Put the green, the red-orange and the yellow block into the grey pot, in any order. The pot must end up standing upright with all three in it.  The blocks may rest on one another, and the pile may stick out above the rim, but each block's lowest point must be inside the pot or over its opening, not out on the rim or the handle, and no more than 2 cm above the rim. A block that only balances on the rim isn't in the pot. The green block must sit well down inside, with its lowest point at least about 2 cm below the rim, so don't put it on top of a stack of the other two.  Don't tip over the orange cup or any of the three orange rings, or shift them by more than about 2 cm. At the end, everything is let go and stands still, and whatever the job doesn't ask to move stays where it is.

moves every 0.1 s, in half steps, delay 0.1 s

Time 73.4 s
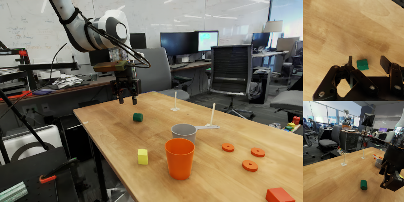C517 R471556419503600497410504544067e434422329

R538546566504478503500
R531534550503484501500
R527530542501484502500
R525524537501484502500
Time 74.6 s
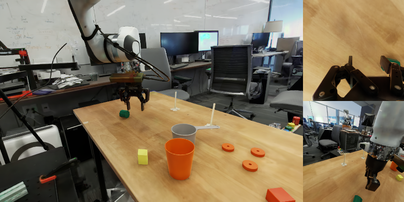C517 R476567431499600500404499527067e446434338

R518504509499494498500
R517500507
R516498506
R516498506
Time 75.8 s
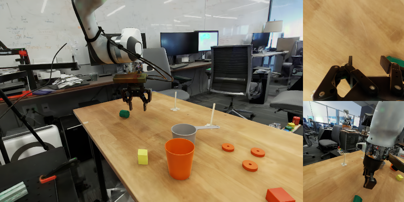C517 R478568432500600500403500525067e447435340

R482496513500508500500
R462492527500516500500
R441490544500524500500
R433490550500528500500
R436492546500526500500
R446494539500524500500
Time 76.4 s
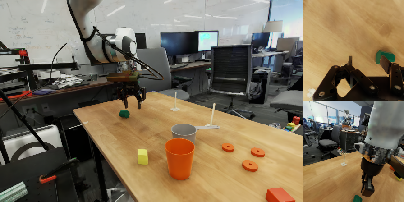C517 R469566439501600500406501534067e444435343

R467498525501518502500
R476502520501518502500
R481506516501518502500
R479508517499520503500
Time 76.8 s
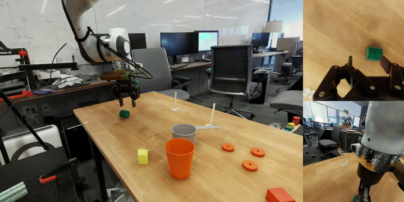C517 R465566442501600500408501539067e442436345

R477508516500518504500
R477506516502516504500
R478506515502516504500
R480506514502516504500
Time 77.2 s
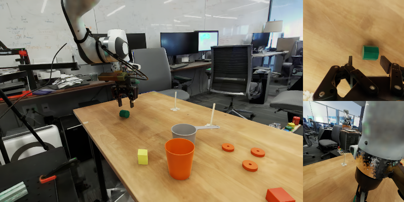C517 R462567444501600499410501544067e441437347

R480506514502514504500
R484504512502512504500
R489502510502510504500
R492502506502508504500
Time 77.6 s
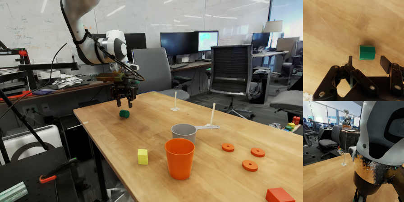C517 R460568446501600500412501547067e441437348

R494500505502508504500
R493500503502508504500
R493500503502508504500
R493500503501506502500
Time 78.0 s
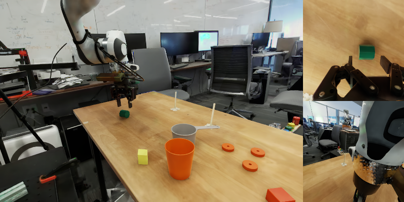C517 R460568446501600500413501548067e440437348

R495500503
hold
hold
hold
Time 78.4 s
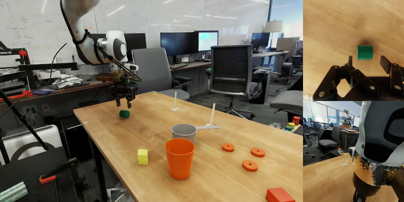C517 R459568446500600500413500550067e440438349

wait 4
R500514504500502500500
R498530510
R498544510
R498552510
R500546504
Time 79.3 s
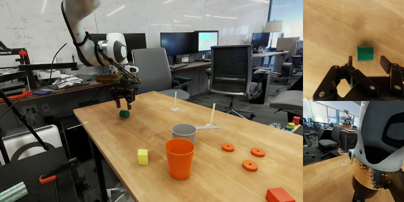C517 R459572446500600499414500551067e441439350

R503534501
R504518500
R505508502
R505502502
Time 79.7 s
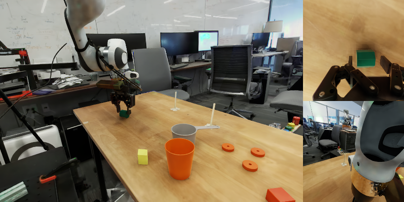C517 R458576446499600499414499552067e441442352

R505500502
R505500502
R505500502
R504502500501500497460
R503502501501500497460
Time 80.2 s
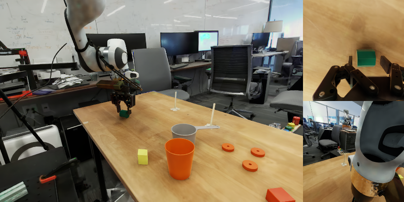C517 R459576446499600500414500551065e442442352

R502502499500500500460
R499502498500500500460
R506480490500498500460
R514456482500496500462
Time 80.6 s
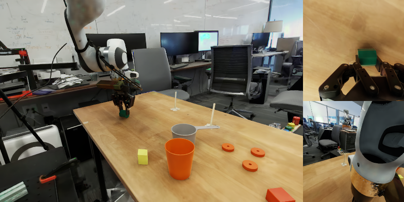C517 R459576447500600500414500551038e442441351

R533448462500490500462
R549442441500484500462
R556442418497478504490
R539454424497482504490
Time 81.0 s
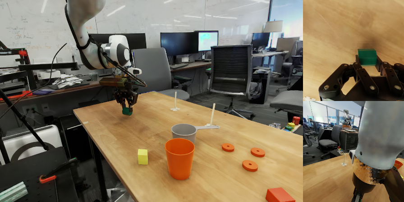C517 R467571444502600501412501547038e442439348

R536460418495480504490
R531464416495478504490
R534464410496476506490
R525468423498480505490
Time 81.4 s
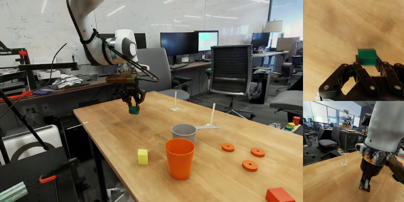C517 R475568435502600500408502539038e444435342

R529466422498480505490
R531466421498480505490
R537466416500478504490
R526470430500482504490
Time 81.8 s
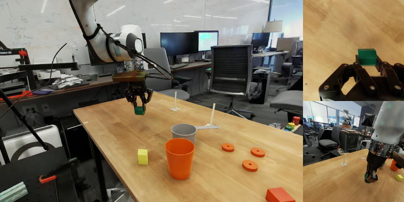C517 R483565425502600500405502531038e445431336

R529472426500480504490
R531472425501480506490
R537472420501478506490
R528474433503482505490
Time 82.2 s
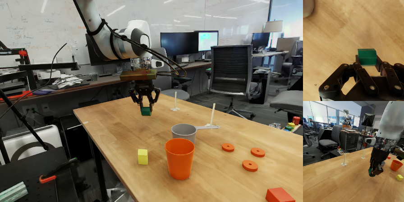C517 R491563416502600499403502523038e446429331

R531474432502480504490
R531474430502478504490
R537474424502476504490
R527476436503482505490
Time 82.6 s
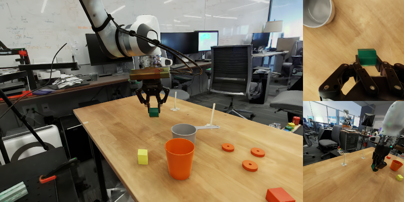C517 R499561407502600499401502514038e447427326

R529476435503482505490
R531476432502480504490
R537476424502478504490
R525478437502482504490
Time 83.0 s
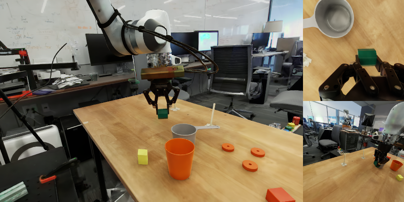C517 R507560398502600499400502505038e448426322

R529480435502480504490
R527480436502480504490
R529482435503480505490
R526482439503482505490
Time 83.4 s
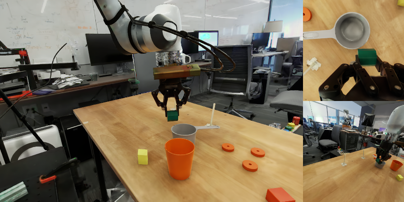C517 R515559389502600499400502497038e449425318

R511484455503486505490
R505486464502486504490
R501486470500486504490
R500488473500486504490
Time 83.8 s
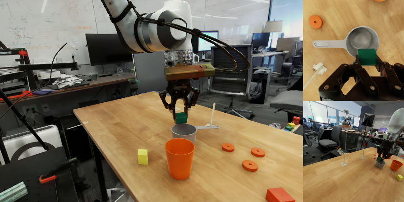C517 R519559384502600499400502492038e450425316

R502488472502488504490
R502488472502488504490
R501488475502490504490
R500490478502490504490
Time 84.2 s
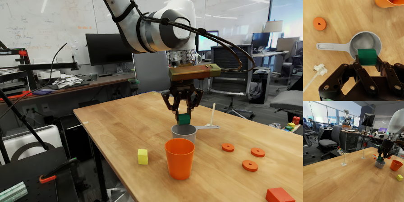C517 R522559381502600499401502487038e450425314

R500490478502490504490
R499490480502492504490
R496490487502494504490
R493490490502494504490
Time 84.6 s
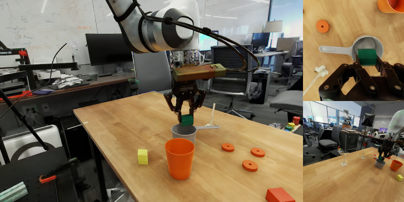C517 R523559379502600499401502484038e450425314

R490490494502496504490
R490490494
R490490494
R490490494
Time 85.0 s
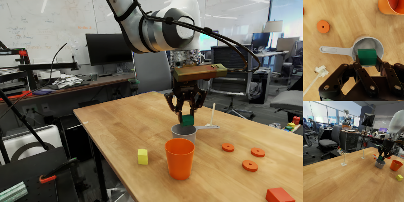C517 R523559378502600500401501483038e450425313

R490490494
R488492494
R491494495
R492498497
